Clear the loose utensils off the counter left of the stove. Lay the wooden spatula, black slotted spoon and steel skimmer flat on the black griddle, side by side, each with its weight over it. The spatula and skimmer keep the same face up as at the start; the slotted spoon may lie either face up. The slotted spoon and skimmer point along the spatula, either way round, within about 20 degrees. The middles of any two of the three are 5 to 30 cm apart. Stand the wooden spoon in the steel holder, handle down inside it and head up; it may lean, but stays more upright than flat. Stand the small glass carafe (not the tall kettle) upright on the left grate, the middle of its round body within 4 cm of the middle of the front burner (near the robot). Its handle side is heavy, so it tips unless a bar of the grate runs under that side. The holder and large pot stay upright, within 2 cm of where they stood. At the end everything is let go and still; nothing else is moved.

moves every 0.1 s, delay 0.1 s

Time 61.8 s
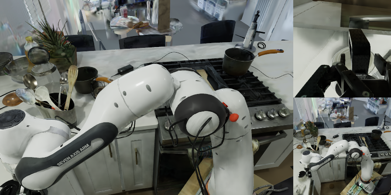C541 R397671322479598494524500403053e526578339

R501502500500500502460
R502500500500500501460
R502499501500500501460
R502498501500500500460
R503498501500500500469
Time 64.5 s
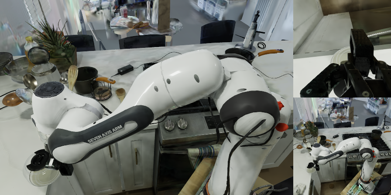C541 R420658341477597500500500400029e551567331

R538491525500513502490
R537491525500513502490
R536491525500513502490
R535491525500513502490
R535491525500513502490
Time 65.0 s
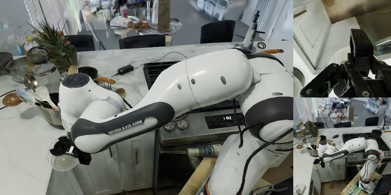C541 R435657353478597504483500402029e563565326

R534491525500512502490
R534491525500512502490
R534491526500512502490
R533492526500512501490
R533492526500512501490
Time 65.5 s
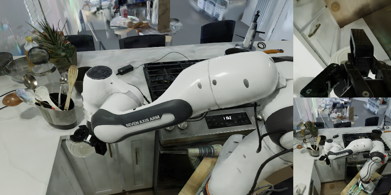C541 R449656364478597508467501406029e573565321

R533492526499512501490
R533491526499512501490
R533491527499512500490
R533491527499512500490
R533491527499512500490
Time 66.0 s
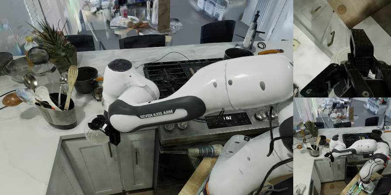C541 R462656376479597511452500412029e580566317

R533491527500511499490
R533491527500511499490
R533491528500511499490
R534492530500511499490
R534492531500511498490
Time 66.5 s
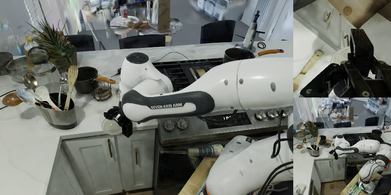C541 R475656388480597513439498421029e585567313

R534492532501511498490
R533492532501511498490
R533491533501511498490
R532491533501511497490
R532491533500511497490
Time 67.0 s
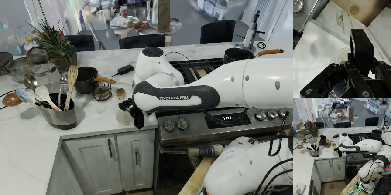C541 R488656400482597516428498431029e586568310

R532492533500511497490
R532492534500511498490
R532492535500511498490
R532492535500511497490
R532492536500511497490
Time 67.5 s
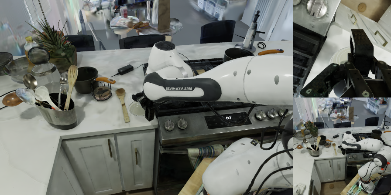C541 R501655413484597518419498442029e586568310

R531493536500512497490
R530493538500512497490
R529492540500511497490
R527492542500511497490
R527491544500511497490
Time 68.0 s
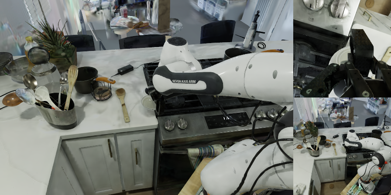C541 R513655422487597520411498454029e584568310

R527492545500511497490
R527492546500511497490
R528492546500511498490
R528493547500512498490
R528493548500512497490
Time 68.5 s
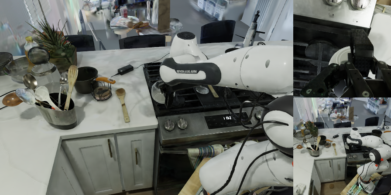C541 R527655435491597521405498469029e580567314

R528495548500511497490
R525497546500510497490
R518498539501507497490
R514502534501505497490
R511505529501504497490
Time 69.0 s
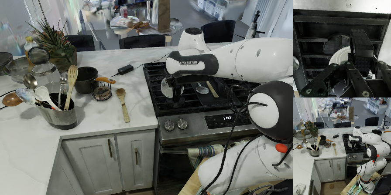C541 R538656446494598521402498482029e577565321

R509506526501503497490
R508505525501502497490
R507502523501502498490
R505501521
R504501519
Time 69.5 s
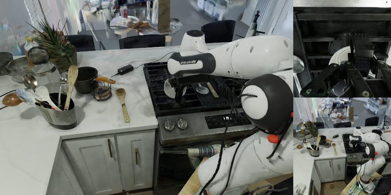C541 R542660450495598521401498485029e576565325

R502502518
R502503517
R502503517502499498490
R501501515501499498490
R500499514501498498490
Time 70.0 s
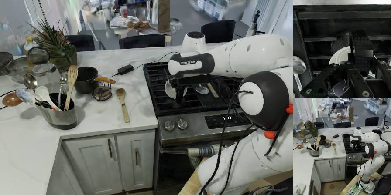C541 R543662452495598521401498487029e575565327

R500497513501498498490
R499496513502498498490
R499496513502498498490
R499496512502498498490
R500496511501498498490
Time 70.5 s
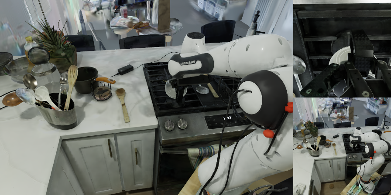C541 R543663452495598521401498487029e575564328

R499497509
R499498506
R499499503
hold
R500500498
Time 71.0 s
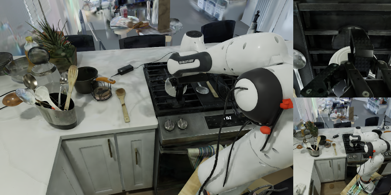C541 R543662456497597522401500485029e574564330

R500500497
R500500497
R500500497
R501500497
R501500497
R501500497
R501500497
R501503496
R501506495
R501506495
R501508496
R500509497
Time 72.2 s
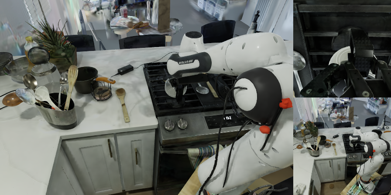C541 R543663455497598522401500485029e574564331

R500508498
R500509500
R499510501
R499510502
R499510502
